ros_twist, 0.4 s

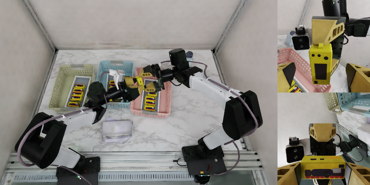R 290 -28 252, -7 98 -20, -40 -21 -89, 60. L 283 -9 250, 30 -95 8, -86 -23 45, 72. Camera -118 41 856, 50 -7 -86, -11 -99 1

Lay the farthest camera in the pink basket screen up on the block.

right_twist: {linear: {x: 0.000, y: 0.000, z: 0.000}, angular: {x: 0.00, y: -0.01, z: 0.00}}
right_gripper: {position: 0.049}
left_twist: {linear: {x: -0.001, y: 0.000, z: 0.000}, angular: {x: 0.00, y: 0.00, z: 0.00}}
left_gripper: {position: 0.072}
